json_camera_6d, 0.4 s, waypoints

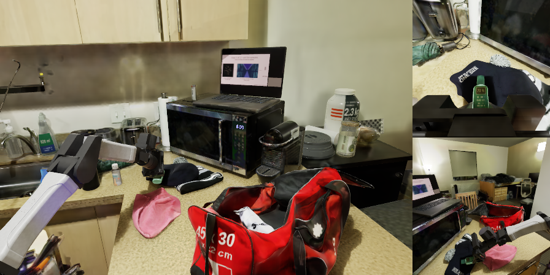R -211 167 1089, 10 26 96, 99 -11 -7, 35. Camera 561, -4 -94 -34
{"arm": {"position": [-0.211, 0.167, 1.089], "rotation": [-0.083, -0.961, 0.264, 0.992, -0.105, -0.074], "gripper": 0.035}}

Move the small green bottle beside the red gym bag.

{"arm": {"position": [-0.213, 0.152, 1.028], "rotation": [-0.079, -0.958, 0.275, 0.992, -0.103, -0.071], "gripper": 0.000}}
